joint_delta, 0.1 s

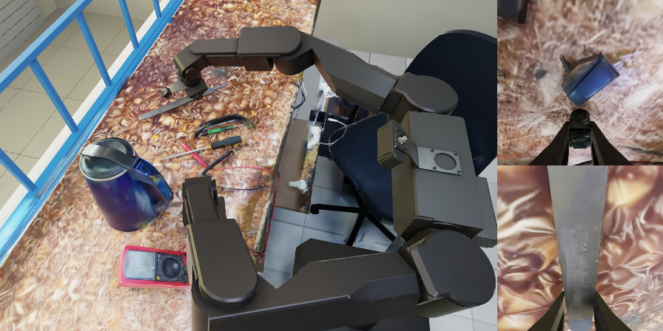R joints -92 24 118 -26 -89 38 75, 634 -373 28, 3 -29 -96, 66 -71 24, 24. L joints 102 -23 -119 89 98 -9 -71, 458 98 20, -3 8 -100, -94 -33 0, 18. Camera 269 452 833, 13 -57 -81, -98 -21 -1

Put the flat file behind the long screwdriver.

R512502475504509496503476 L495500504493498498510482
